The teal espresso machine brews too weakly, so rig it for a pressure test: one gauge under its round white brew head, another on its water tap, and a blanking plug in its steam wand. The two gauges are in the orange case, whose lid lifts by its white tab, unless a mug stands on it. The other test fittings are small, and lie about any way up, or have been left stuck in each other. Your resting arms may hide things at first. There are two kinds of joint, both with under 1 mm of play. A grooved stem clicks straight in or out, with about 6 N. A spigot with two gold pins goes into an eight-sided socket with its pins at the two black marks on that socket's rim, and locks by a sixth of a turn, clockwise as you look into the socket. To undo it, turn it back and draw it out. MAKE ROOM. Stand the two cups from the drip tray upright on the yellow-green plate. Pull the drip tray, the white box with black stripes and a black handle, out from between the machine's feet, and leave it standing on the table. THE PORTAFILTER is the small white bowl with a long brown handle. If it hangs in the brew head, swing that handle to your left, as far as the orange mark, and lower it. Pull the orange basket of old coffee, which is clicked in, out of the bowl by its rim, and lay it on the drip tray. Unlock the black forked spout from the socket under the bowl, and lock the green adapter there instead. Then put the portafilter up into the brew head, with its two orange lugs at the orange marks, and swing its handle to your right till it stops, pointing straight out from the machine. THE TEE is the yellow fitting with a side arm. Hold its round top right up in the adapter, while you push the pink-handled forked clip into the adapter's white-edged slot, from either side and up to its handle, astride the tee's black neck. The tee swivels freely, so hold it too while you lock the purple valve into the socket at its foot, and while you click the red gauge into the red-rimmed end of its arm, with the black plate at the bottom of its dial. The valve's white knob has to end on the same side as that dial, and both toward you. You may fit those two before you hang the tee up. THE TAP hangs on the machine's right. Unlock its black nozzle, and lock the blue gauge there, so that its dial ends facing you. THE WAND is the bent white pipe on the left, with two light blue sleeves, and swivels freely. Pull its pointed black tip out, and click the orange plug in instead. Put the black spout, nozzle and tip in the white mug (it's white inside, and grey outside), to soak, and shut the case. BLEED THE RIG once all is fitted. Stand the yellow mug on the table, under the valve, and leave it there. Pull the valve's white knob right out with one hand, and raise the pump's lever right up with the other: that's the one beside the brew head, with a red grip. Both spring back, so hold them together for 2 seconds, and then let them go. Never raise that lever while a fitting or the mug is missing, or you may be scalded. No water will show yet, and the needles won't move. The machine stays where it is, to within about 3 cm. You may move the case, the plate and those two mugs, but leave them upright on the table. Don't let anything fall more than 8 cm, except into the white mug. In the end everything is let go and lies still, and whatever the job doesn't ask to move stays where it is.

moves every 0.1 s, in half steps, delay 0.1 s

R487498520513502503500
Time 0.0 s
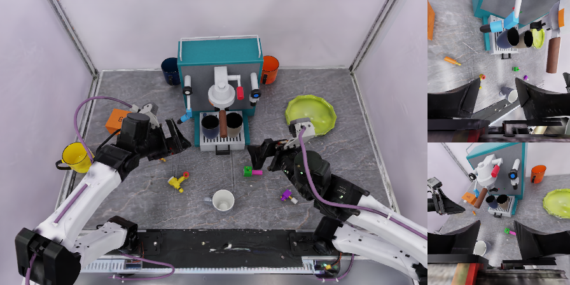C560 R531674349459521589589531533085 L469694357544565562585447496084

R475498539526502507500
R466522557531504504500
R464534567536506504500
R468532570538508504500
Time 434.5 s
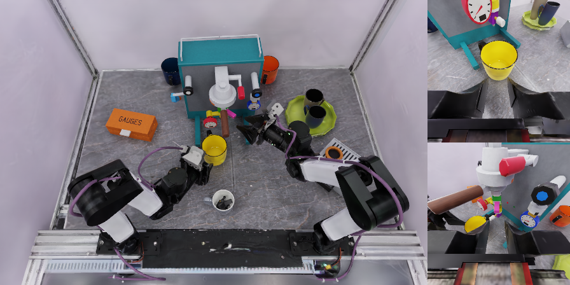C560 R518693379423500563563500577037 L489724358550525583586498449045

L491520487498504505500
L495512489
L499506494
hold
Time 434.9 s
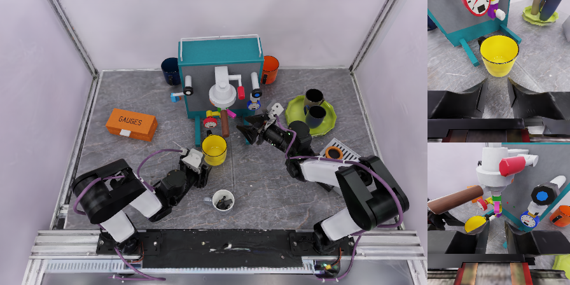C560 R518693379423500563563500577037 L488726357550526583586500448045

hold
hold
hold
hold
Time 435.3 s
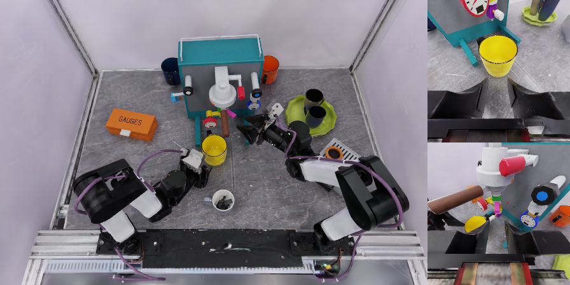C560 R518693379423500563563500577037 L488726357551526582585500448045

L510504511
L519506520
L524506530
L530494538
L531482545506500495500
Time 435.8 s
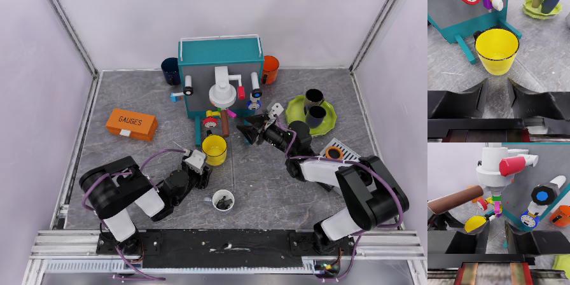C560 R518693379423500563563500577037 L490729357551529581585501447045

L525478546506500495500
L521480552506498495500
L522480554504498496500
L524484557
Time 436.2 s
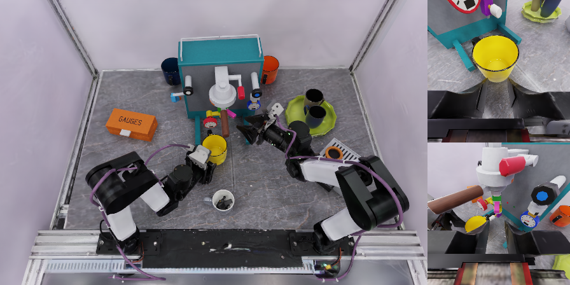C560 R518693379423500563563500577037 L493729362551528581585501447045

L526484556
L522486558
L520490557
L520490557
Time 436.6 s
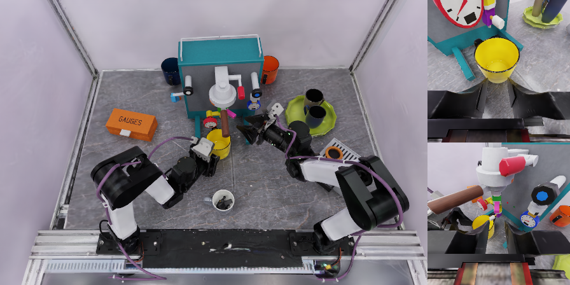C560 R518693379423500563563500577037 L496728368552526582584500447045

L520490557
L519490555
L516490550
L512490546502498499500
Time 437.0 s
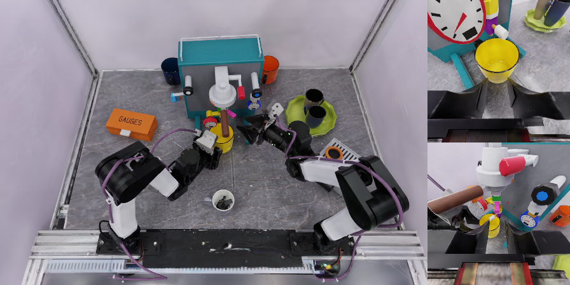C560 R518693379423500563563500577037 L498728374552526581584500446045

L509490536
L507490532
L507490532
L507488537
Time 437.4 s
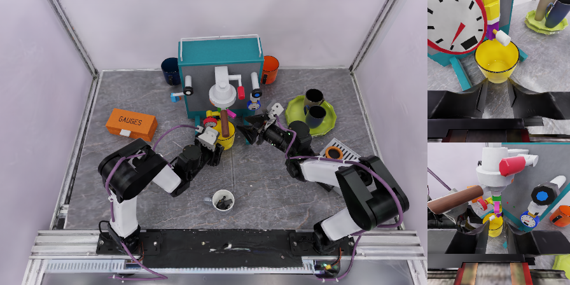C560 R518693379423500563563500577037 L500728377552526581584500446045

L508488538
L508488538
L505488533
L503488528
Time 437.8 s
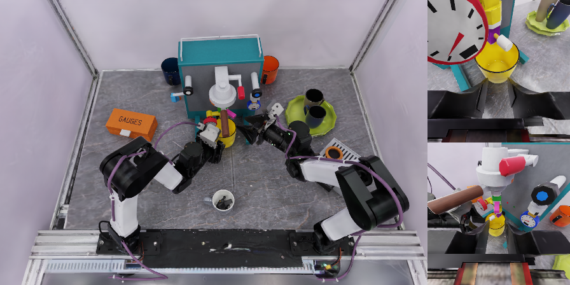C560 R518693379423500563563500577037 L500728380552526581584500446045

L502488521
L502488521
L502488521
L500488518
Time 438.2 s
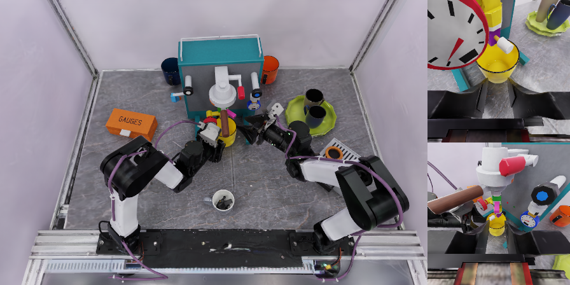C560 R518693379423500563563500577037 L501728381552526581584500446045

L499490512
L498494505
L499496503
hold
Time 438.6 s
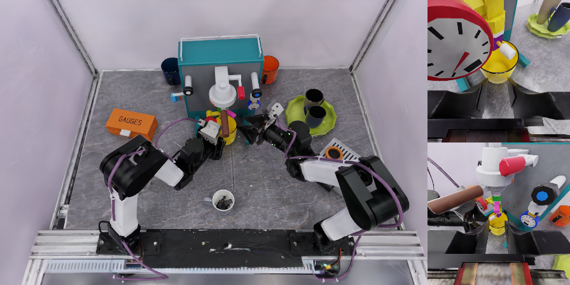C560 R518693379423500563563500577037 L501727382552526582584500446045

hold
R499484498525492487500 L489494483501498497500
R500470496549486473500 L479490463
R504456491575478462500 L471484452502492490500
R509442487592474456500 L470474444500488482500
R514430479605470454500 L485456465500478460500
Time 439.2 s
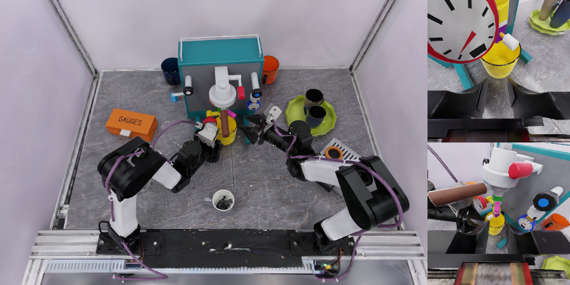C560 R518693379420500560560486579037 L498728380550528582585501447045

R516424470611468453500 L502446481500470442500
R515422468613466453500 L508450494496466435500
R513426469610468452500 L506462495495464436500
R509434478601470456500 L505478493491468442500
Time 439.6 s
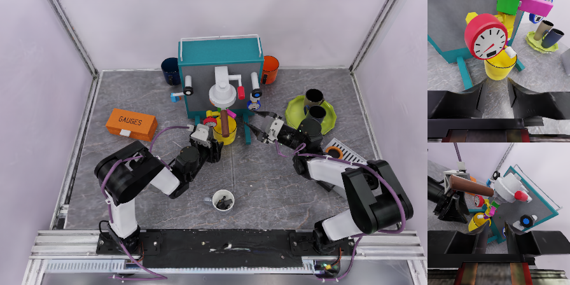C560 R522685378411493546539436566037 L498721378545517588589482458045

R504440489593472458500 L504488494492472448500
R497444504579476465500 L504488496493474454481
R495452512565480470500 L506484499494476456481
R491466513550484475500 L509480500496478457486
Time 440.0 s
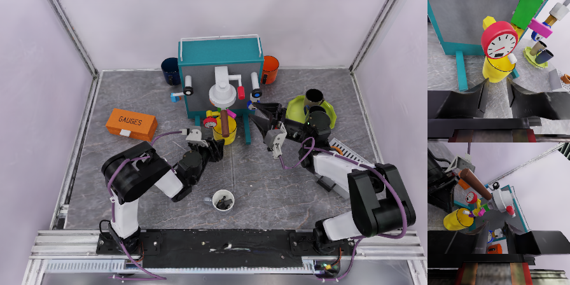C560 R524678377406493534521410538037 L499719378537512592588464469041

R490480516540488478500 L511480499497478459500
R489492519530490480500 L508484498496480460500
R490496521525492483500 L508486498495480462500
R491496522521492485500 L508486498495480462500
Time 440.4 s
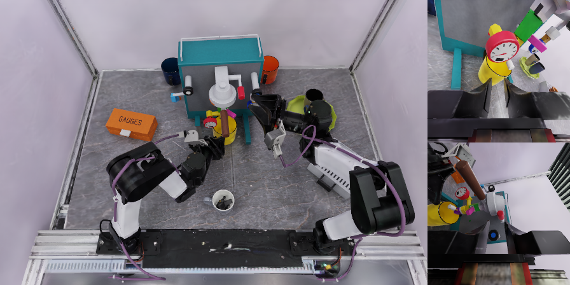C560 R523672380404495526509402515037 L501716379529507595583449478027

R491494522520492486500 L508488498495480462500
R491494522516492487500 L509494496495480462500
R491494522514494488500 L507496496495480462500
R494498514508494494500 L507496496494480465500
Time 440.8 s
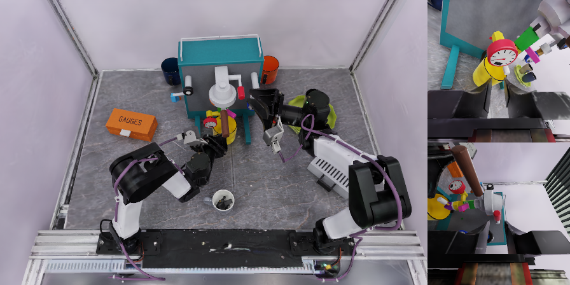C560 R522669384403498523503400502037 L502713380521504598574434487027

R497502508 L507494496494480465500
R499506503 L507494496495480467500
L507498496493482468500
L506506495493482472500
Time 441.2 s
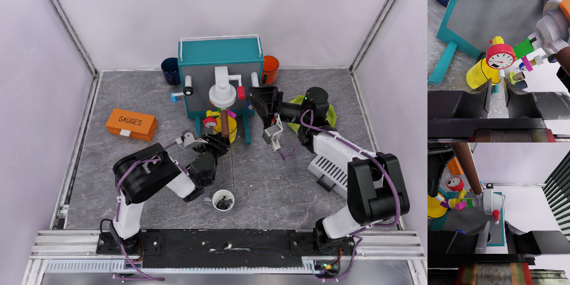C560 R521669385402499521501400498037 L504709381513502599562422493027

L505512493492484475500
L509512491492488479500
L511512490492490484500
L509514491493494490500
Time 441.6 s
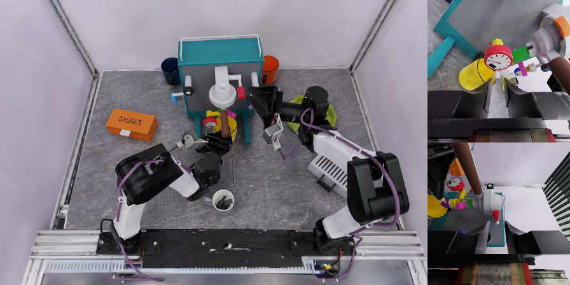C560 R521669385402499520501400499037 L505707381506501600551414498027

L506516490494496496500
L502520490494498501500
L501520488495500503500
L504520489
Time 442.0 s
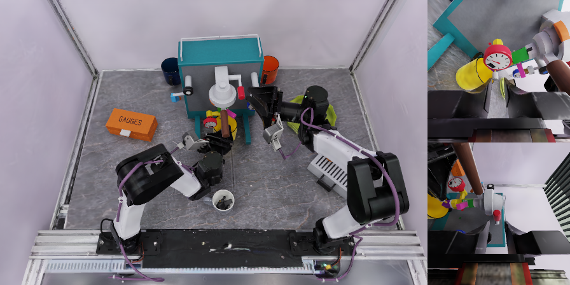C560 R521670385402500520500400500037 L506706382504502600547412500027

L504520489
L504518489
L501516493
L497514495
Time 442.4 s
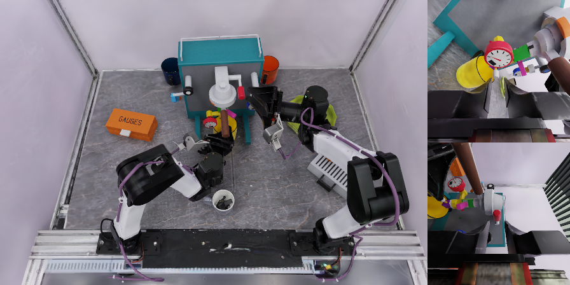C560 R521670385402500520500400500037 L506707381504502600547412500027

L496510497
L495506498
L496504497
L496504497
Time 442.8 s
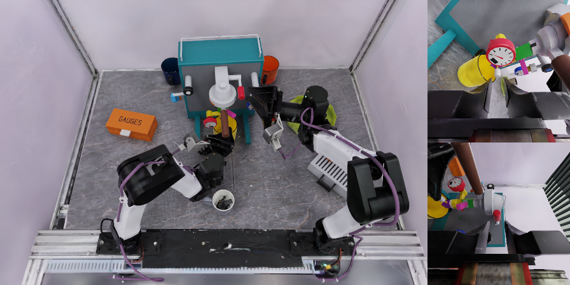C560 R521670385402500520500400500037 L507708381504503600548412501027

L496504497
L496504497
hold
hold
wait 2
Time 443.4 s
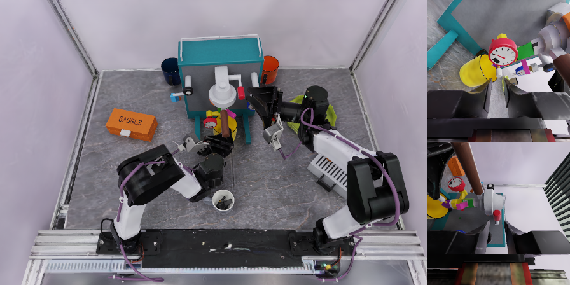C560 R521670385402500520500400500037 L506709380504504600549413502027

hold
R491498504500502500500 L501498511500492500500
R483498511499504498500 L500498518498484501500
R483500511 L503498519498484501500
R480502510 L507490523499490498500
R479508506 L507490523
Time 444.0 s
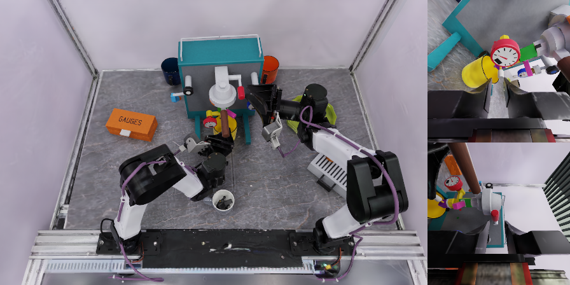C560 R520668386402499521500400499037 L505710381499505600550413505027

R476508505 L505488524
R476506505 L507488528
R476504505497502499500 L504488530
R477504507 L503488532
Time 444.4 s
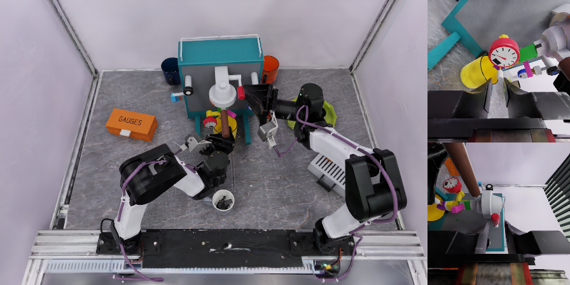C560 R517669387402500520500400499037 L506710382498505600550413506027

R482506504 L504488527
R488506504 L508488521
R492504502 L511488517
R494504501 L510488515
